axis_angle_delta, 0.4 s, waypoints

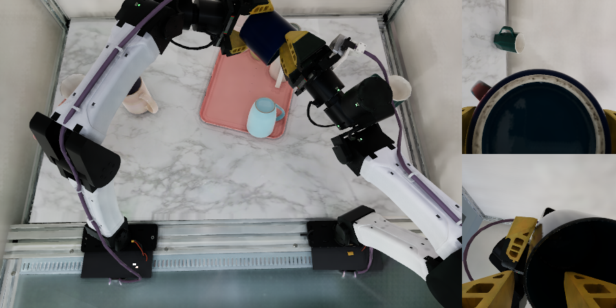R 337 -109 366, 77 61 21, 22 6 -97, 37. L 397 -60 347, 13 -93 -35, 6 -35 94, 86. Camera -34 7 810, 32 -1 -95, -2 -100 0

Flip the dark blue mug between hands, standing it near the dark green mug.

right position: 1.8 1.6 1.2; rotation: -0.19 -0.97 -0.18 1.8; gripper: 3.8
left rotation: 0.55 -0.67 -0.49 0.1; gripper: 4.5
